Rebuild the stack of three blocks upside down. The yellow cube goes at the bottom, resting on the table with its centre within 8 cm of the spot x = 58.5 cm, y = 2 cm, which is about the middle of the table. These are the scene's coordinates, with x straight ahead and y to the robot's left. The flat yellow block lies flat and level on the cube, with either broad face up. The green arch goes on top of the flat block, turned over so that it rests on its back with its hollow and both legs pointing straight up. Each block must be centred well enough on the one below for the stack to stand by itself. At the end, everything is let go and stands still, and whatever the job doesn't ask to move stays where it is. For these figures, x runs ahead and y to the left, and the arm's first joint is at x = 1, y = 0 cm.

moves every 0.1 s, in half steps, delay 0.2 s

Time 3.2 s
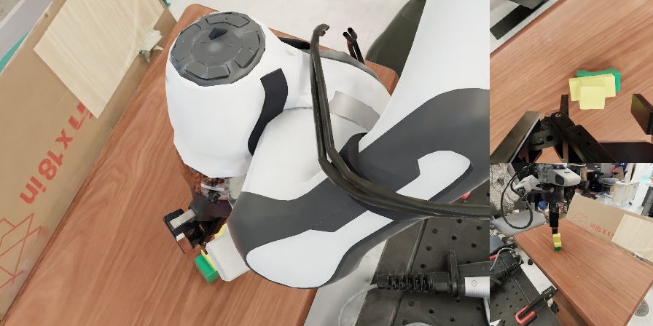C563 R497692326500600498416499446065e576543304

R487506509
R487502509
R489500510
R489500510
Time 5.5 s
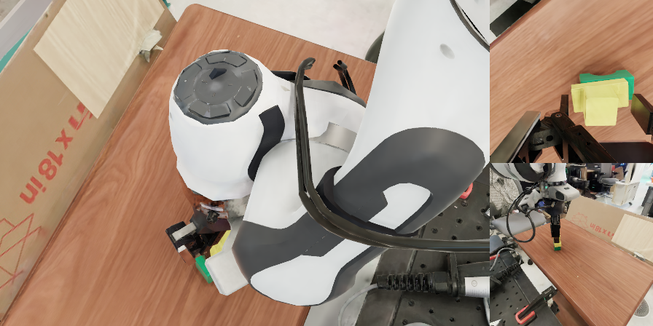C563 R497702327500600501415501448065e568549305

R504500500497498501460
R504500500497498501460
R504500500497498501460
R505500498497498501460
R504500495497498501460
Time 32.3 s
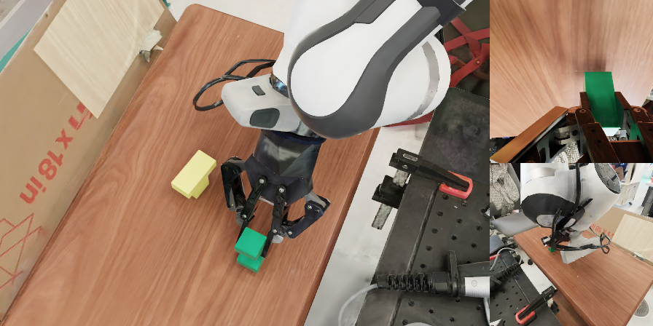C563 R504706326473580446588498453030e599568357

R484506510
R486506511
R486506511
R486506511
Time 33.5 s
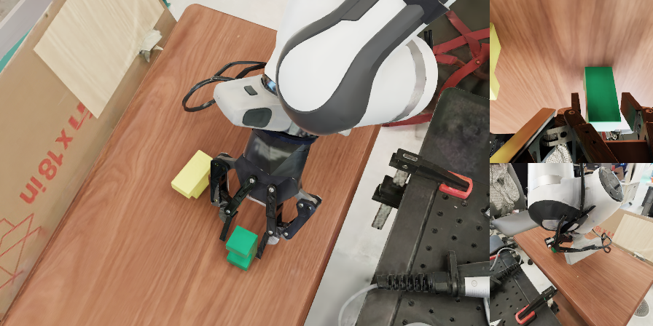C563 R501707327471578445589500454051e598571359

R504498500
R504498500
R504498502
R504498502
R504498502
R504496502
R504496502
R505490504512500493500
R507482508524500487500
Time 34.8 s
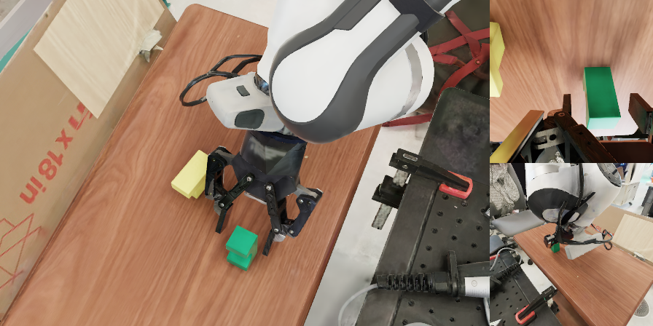C563 R501706328477584451589499455061e593565352

R510476502558502474500
R510478502558502476500
R512486499557502478500
R511492494554502479500
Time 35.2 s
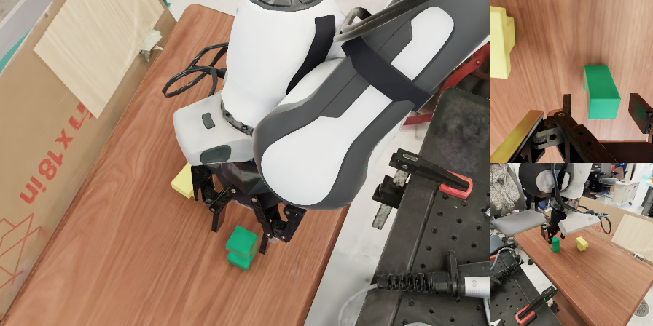C563 R500702328491597476590498456061e581552332

R516500490550502477500
R518508491549502475500
R514512493550502473500
R508516497550502473500
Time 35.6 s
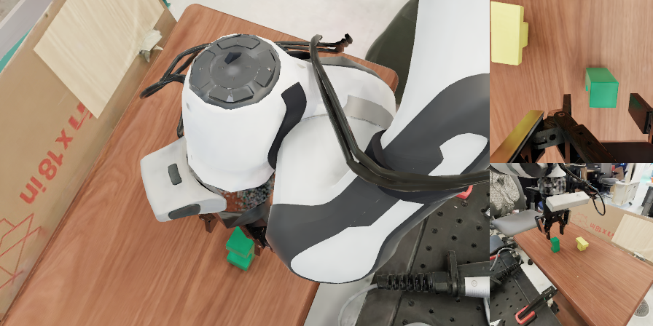C563 R499698327501600504590501455061e574547312

R503518499550502473500
R500524500550502473500
R497532501550502473500
R495540502552500474500
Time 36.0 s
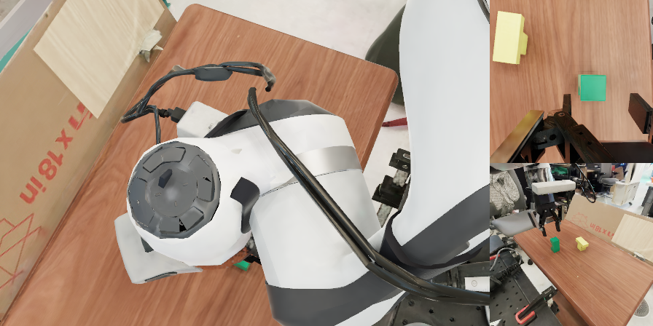C563 R500695324514595529589500455061e570547300

R492544503552500474500
R491544505553500472500
R489544506553498472500
R486544507555498473500
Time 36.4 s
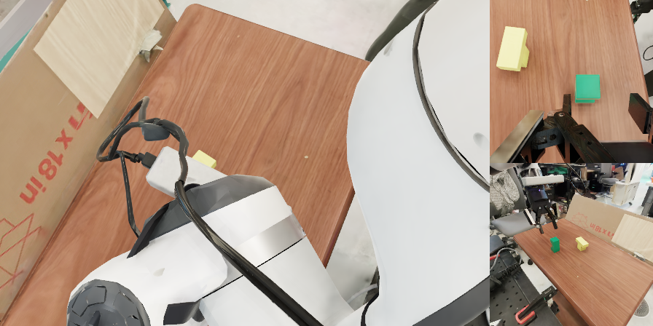C563 R500694321526582550589500454061e564551291

R488546512540498481500
R491548515526498488500
R493546523514498493500
R498538528509498495500
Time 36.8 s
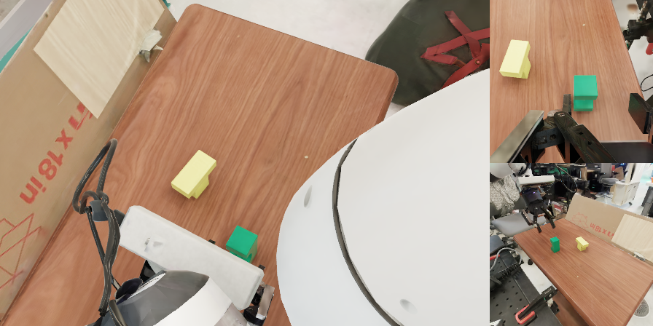C563 R499694319535566566589500454061e557560283

R501534527506498496500
R503534521506498496500
R506534516
R505528509
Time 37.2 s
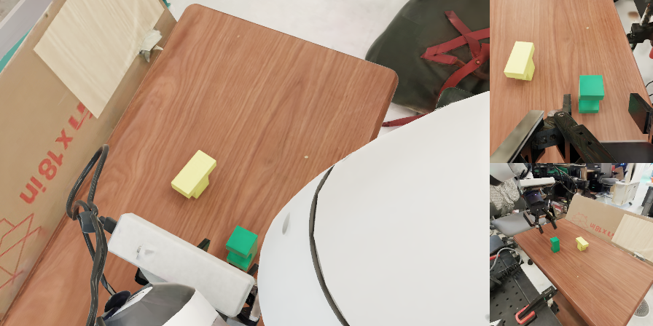C563 R498695320536563569589500454061e554563281

R501518503
R497506496
R496498494
R498494495
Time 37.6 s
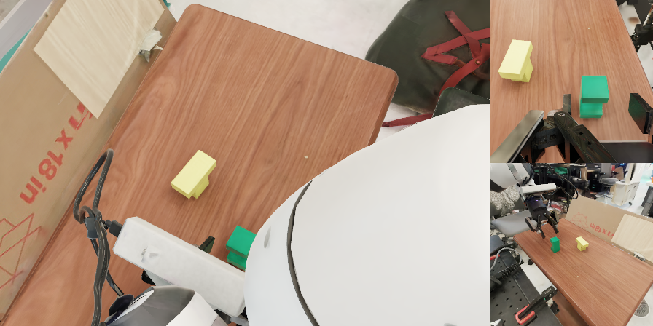C563 R499699323536561571589500454061e552566282

R502494496
R505494498
R504494500
R504494500
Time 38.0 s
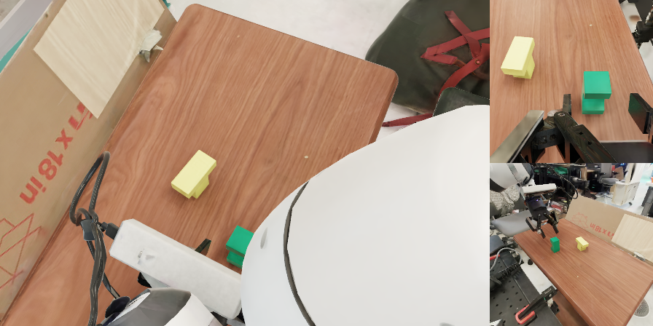C563 R498700322536561570589500454061e552567282

R504494500
R504494500
R507496499
R507498499
R507500499
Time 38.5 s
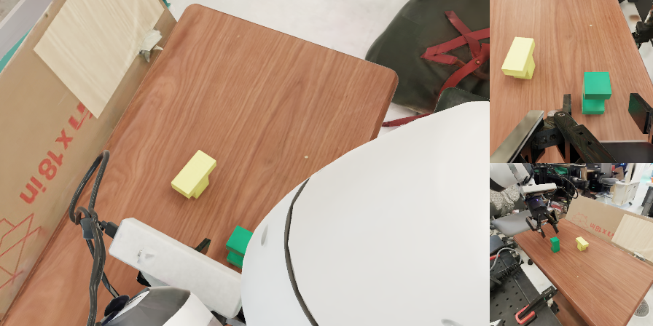C563 R498699322536562570589500454061e552567282

R504500500
hold
hold
hold
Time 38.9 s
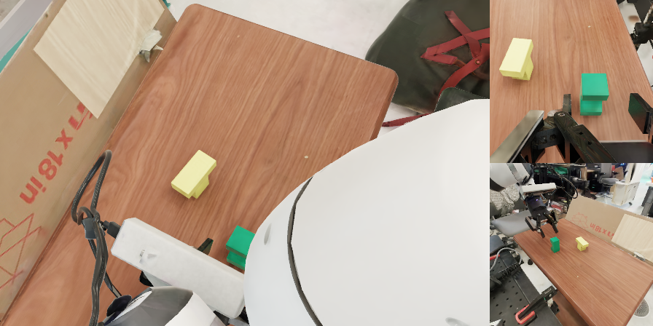C563 R499699322536561570589500454061e552566282

hold
R504512515
R511524529
R514532537500502500500
R512536536
R504536529
R499534522
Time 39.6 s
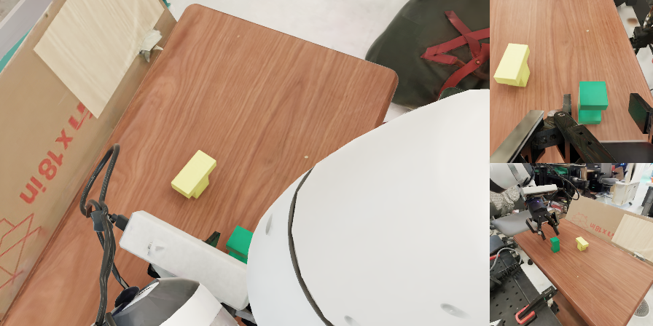C563 R501700325537561570589499454061e552566283

R495528515
R492526512
R491522509
R490520507
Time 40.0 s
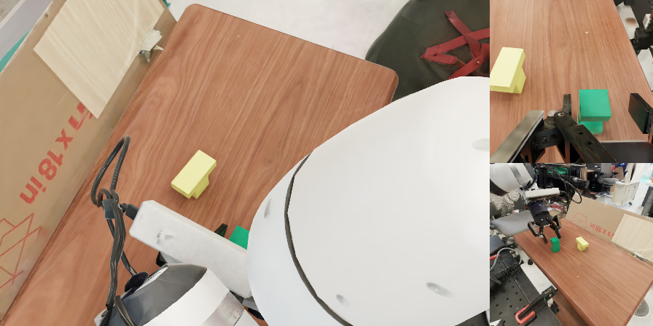C563 R503702328538561570588499453061e552567285

R490520507
R490520507
R490520507
R490516507
R491512505499500502460
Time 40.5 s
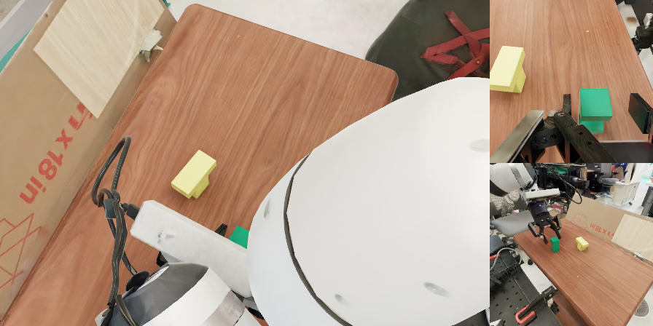C563 R503702328538561570588499453061e551567285

R491506500501500503460
R492500498502500501460
R493498497502500501460
R495498497500500500461
